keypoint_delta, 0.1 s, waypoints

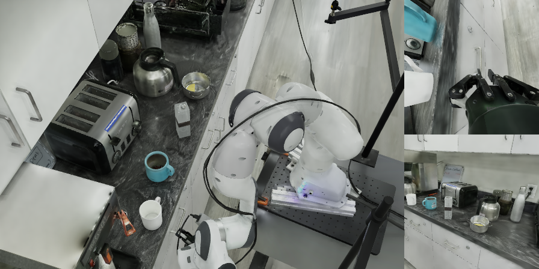R -67 1416 675, -39 63 67, 71 67 -22, 28. Camera 1315, 0 78 62, 100 0 0

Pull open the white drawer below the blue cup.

R500502504500500500500500500
